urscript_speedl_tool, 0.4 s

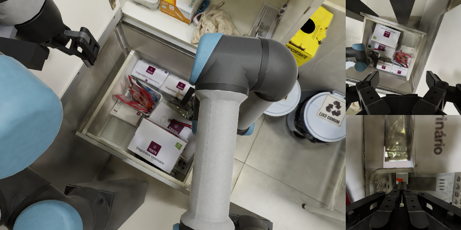R 117 1141 276, -3 100 -7, 51 7 86, 1. L -194 417 211, 0 100 1, -98 0 18, 79. Camera 758, 0 97 23, 100 0 0

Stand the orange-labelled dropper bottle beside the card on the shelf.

speedl(in_tool([-0.001, 0.011, -0.001, -0.03, 0.00, 0.00]), a=5) # right
rq_move(255) # right
speedl(in_tool([0.000, 0.000, 0.000, 0.00, 0.00, 0.00]), a=5) # left
rq_move(16) # left
